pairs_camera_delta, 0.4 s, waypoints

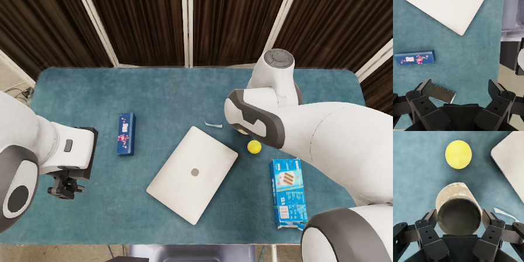R 188 -52 860, -1 36 93, -96 26 -11, 68. L -266 88 562, 0 35 94, -4 93 -35, 85. Camera 878, 1 -36 -93

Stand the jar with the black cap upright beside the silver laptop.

R: position x=+0 y=+0 z=-1 rotation rx=-0.1 ry=+0.0 rz=+0.0 grip=-49
